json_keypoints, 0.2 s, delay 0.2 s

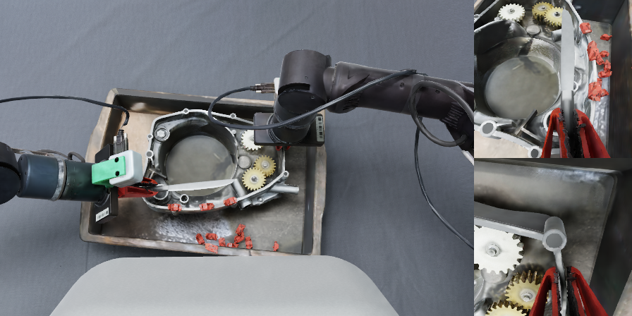R 441 -109 94, 0 0 -100, -2 -100 0, 5. L 367 111 118, 6 -80 -60, -100 -8 1, 11. Camera 147 7 885, 33 -5 -94, -3 -100 4
{"right": {"points": [440.7, -108.7, 214.2, 440.8, -96.4, 94.2, 440.3, -121.5, 94.3]}, "left": {"points": [359.9, 206.2, 190.4, 351.7, 109.5, 118.2, 382.3, 111.9, 118.0]}}

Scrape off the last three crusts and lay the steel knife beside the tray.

{"right": {"points": [440.7, -108.5, 214.2, 440.8, -98.6, 94.2, 440.4, -118.6, 94.2]}, "left": {"points": [359.4, 206.9, 189.3, 357.0, 111.0, 116.5, 376.9, 112.6, 116.5]}}
